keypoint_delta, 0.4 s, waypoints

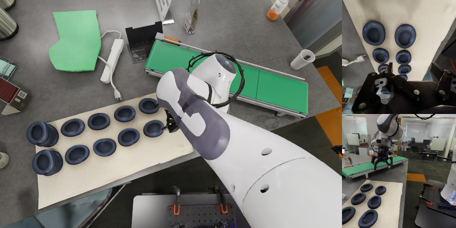R 16 657 199, -44 88 -16, 33 -1 -94, 88. Camera 818, 9 94 32, 100 -9 0

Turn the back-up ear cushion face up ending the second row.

done
